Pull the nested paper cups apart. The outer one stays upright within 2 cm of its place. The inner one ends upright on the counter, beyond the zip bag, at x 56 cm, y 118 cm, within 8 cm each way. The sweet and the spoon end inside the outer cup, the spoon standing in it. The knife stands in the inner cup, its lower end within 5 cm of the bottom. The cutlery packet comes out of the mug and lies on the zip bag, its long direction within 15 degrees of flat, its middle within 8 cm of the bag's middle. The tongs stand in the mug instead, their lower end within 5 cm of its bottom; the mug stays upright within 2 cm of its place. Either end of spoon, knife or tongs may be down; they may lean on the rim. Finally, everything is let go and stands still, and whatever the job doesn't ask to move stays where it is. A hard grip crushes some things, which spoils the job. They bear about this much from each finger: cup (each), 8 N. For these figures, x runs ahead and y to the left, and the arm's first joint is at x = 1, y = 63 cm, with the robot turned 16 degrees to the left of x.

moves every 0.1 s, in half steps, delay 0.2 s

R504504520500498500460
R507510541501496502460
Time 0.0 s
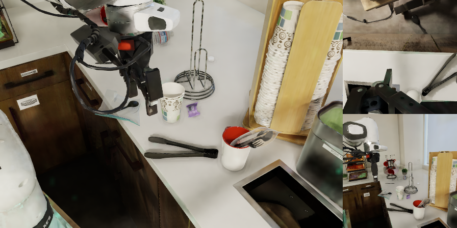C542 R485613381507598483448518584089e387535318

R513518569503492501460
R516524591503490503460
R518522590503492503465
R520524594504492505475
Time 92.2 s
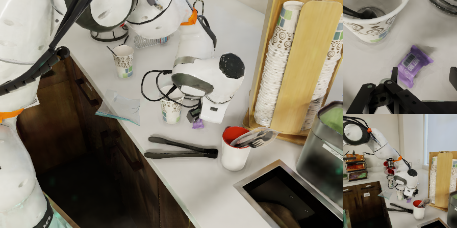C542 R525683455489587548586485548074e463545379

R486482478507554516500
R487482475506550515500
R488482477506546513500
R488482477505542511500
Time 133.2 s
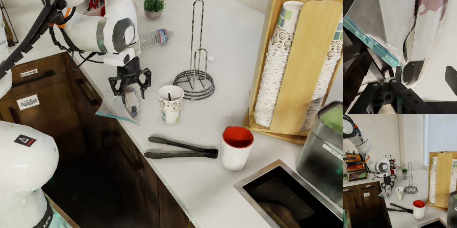C542 R467676465505599491590499544065e433535384

R525490428474446490500
R523490429473446488500
R522490431473446488500
R522488431473446488500
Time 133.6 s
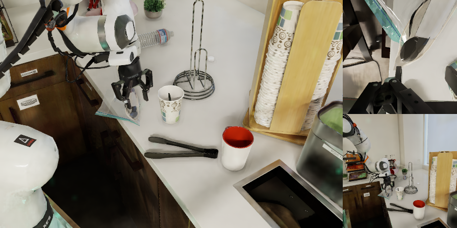C542 R471675457514597482576501565065e433534383

R523490433474446490500
R525490432474444490500
R526492434475448489500
R524492435475450489500
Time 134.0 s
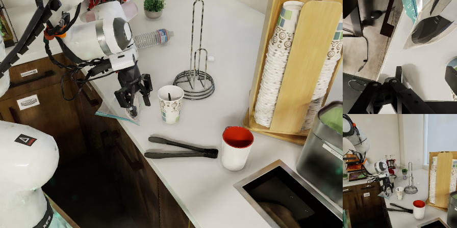C542 R475676450525594476558505582065e432534382

R522492440478456490500
R520492445479460492500
R518492451482464495500
R516494458484468494500
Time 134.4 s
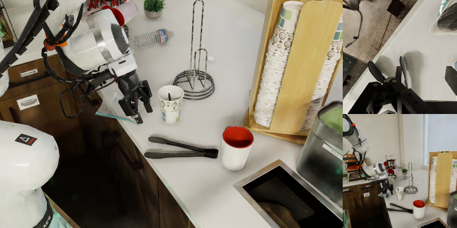C542 R479677443536589473538512592065e432533381

R512490467489476496500
R509492472492480497500
R508492474492482497500
R508492479495484498500
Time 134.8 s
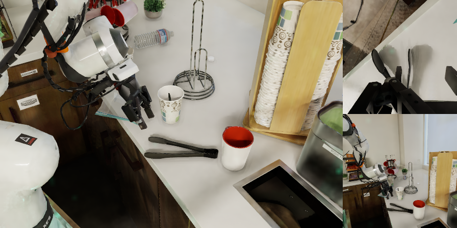C542 R481678439542587472527517595065e432533381

R508494479495484498500
R509496481495484498500
R508498483497486499500
R506500484497488499500
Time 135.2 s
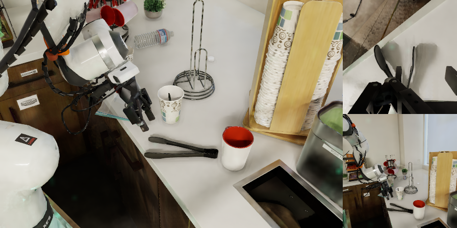C542 R482679437544585472523520595065e432533381

R505498487498492501500
R504496489498492501500
R503496492498494501500
R501496493500494500500
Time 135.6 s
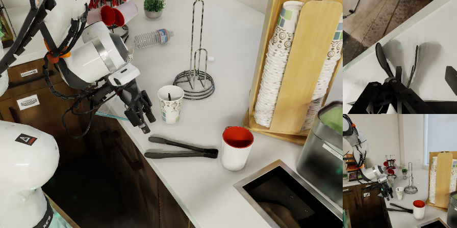C542 R483680435545585472520520596065e432533381

R501496493500494500500
R501496493500494500500
R501494493
R499494494
R498492496
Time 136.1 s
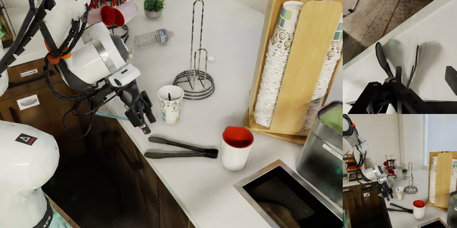C542 R483680435546585473519521596065e432533381

R499494498
R500494500
hold
hold
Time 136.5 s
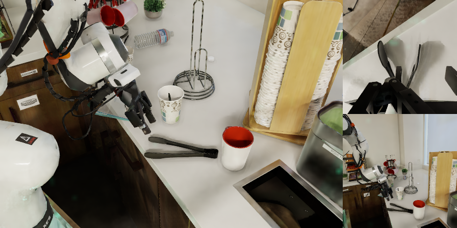C542 R483679434546585474517520596065e432532380

hold
hold
hold
R505512496498500501470
R510520493498502501470
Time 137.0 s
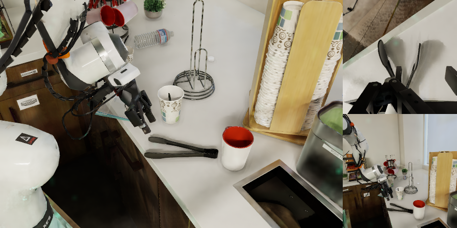C542 R483679435546585474517520596065e432532379

R518534490498502501472
R522542490498502501482
R518542492500502500493
R519542494
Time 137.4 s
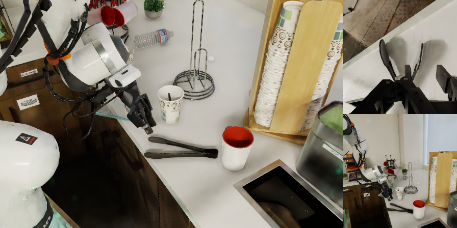C542 R484680433546585473517521596038e432532379

R516538497
R515536500
R512528501
R512528503501506497500
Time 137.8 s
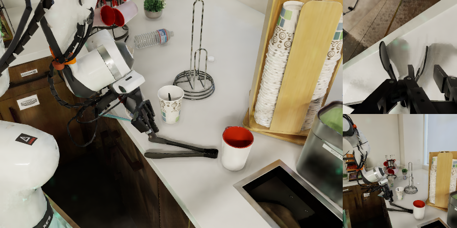C542 R486684431546585473516522596034e434534382

R514528502501506497500
R515528504
R516528506
R517528508
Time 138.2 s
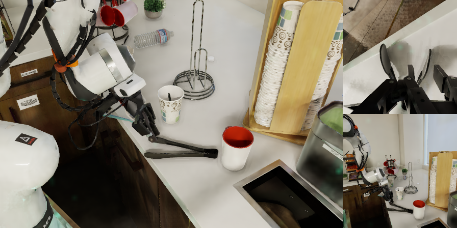C542 R487686430545585473517522596034e434535383

R515524509
R513520510
R511516510
R509514511
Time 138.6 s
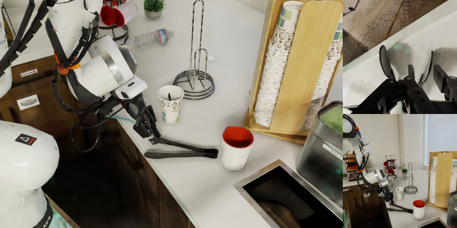C542 R488687430545585472517522596034e435536385

R509514511
R508514509
R505512507
R502508505
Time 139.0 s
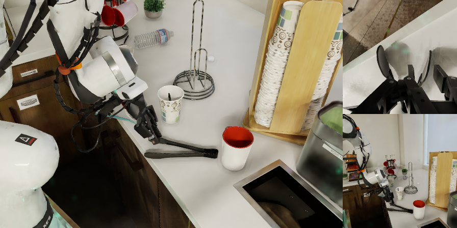C542 R489688430546585473518521596034e435536386

R499504503
R496498502
R496496500
R497496499
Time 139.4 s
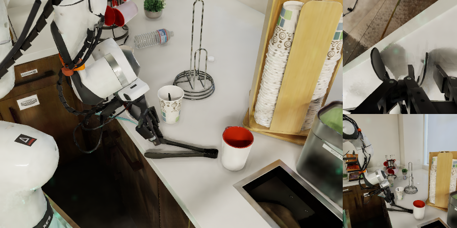C542 R489690431546584472519521596034e436538387

R499494498
R501494497
R501494497
R499494498
R499494498
R499494498
R499496498
R498496496
R498498496
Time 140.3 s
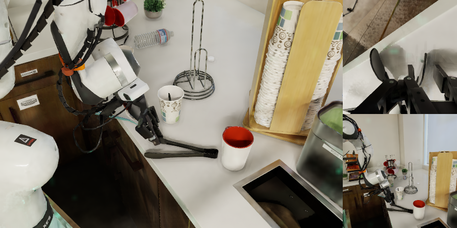C542 R489690431546585472519521596034e436538387

R498498495
R498498495
R498498495
R498498496
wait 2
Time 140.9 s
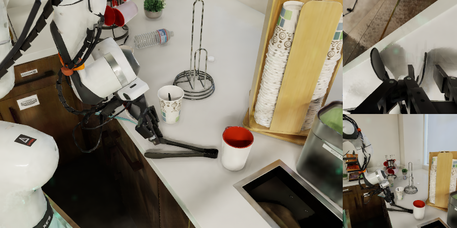C542 R489690431546585473519521596034e436537387

hold
hold
R500500500500498500467
R500500500500498500467
R500500500500500500469
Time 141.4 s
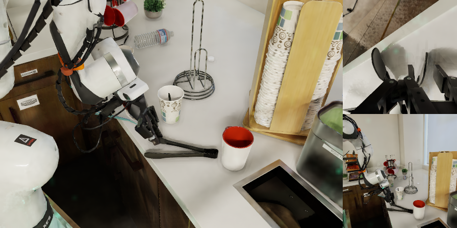C542 R489689431546585473519521596033e436537387

R500500500500500500480
R496492502500500500490
R494486501500500500494
R489466505502502505494
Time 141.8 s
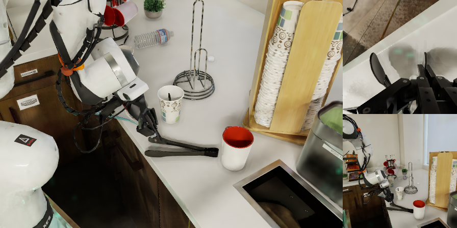C542 R489689431546585473519521596007e436537386

R486450508504504509494
R487420515509508520494
R488396516512512527494
R495372518518514536494
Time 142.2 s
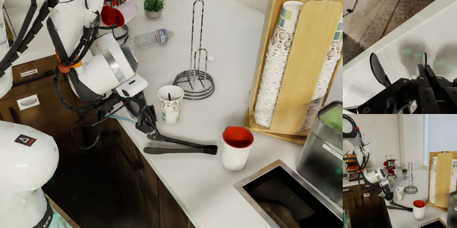C542 R488686432544586473519520596007e435535383

R501356517520516541494
R508350514524516544494
R515350515525516546494
R527354517525516546494
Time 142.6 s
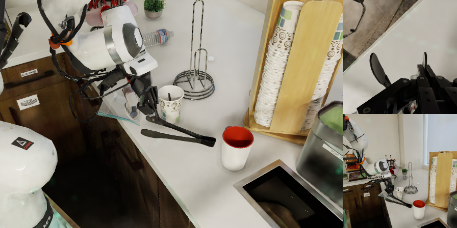C542 R488669435527594478523516596007e433529370

R536360517525516546494
R550366515525516546494
R561372515525518546494
R575378513525518546494
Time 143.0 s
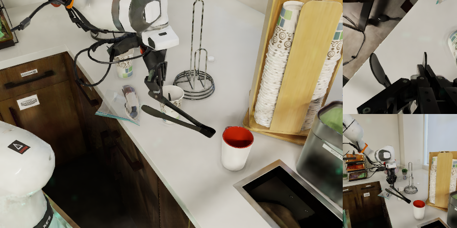C542 R491646436503599488528511595007e430525356

R585384510525518546494
R600392509523518547494
R612400507523518547494
R618426509519516542494
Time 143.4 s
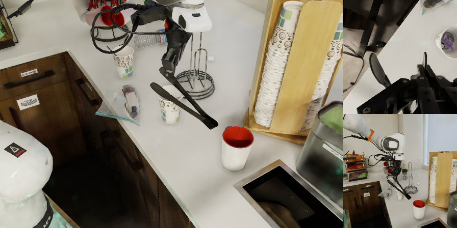C542 R499626434479598502534506594007e432525352

R620448510516514537494
R603474516510510528494
R600488515509508526494
R600496513509508525494
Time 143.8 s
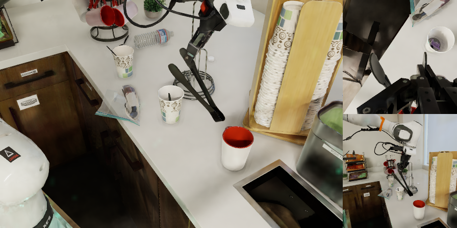C542 R512612430460590515541503591007e439527357

R583500514506506519494
R583506509505508517494
R576510508505506515494
R566512510504506514494
